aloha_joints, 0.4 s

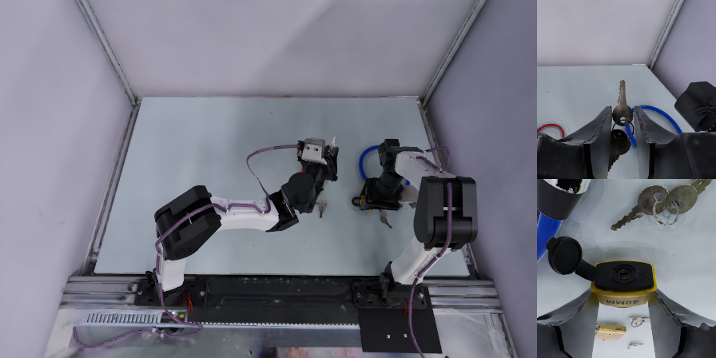R joints 0 99 60 -55 0 100, 283 -273 31, -4 0 -100, -98 18 4, 44. L joints -64 109 66 54 -41 -10, 327 -132 255, 91 -39 16, -42 -86 30, 19. Camera -186 26 966, 51 1 -86, 1 -100 0
[-1.119, 1.908, 1.159, 0.945, -0.708, -0.174, 0.22, -0.001, 1.721, 1.048, -0.953, -0.004, 1.738, 0.51]

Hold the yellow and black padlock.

[-0.948, 1.434, 0.932, 0.199, -0.250, -0.875, 0.00, 0.178, 1.532, 1.046, -0.937, 0.107, 1.418, 0.00]
